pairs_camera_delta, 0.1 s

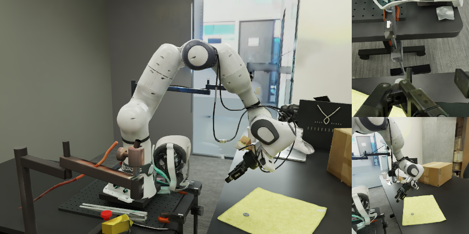R 236 271 1228, -65 64 40, 39 -17 91, 59. Camera 613, 0 -98 -21

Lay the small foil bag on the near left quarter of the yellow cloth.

position x=-21 y=-7 z=+36 rotation rx=+0.5 ry=+1.2 rz=-1.3 grip=+1
